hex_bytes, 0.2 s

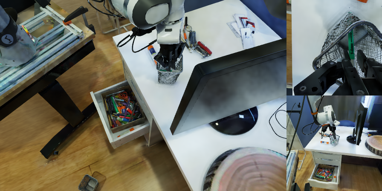R 107 581 428, 13 98 -18, 78 1 62, 20. Camera 666, 0 89 46, 100 0 0

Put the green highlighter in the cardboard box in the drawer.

8037FA840800800800C46
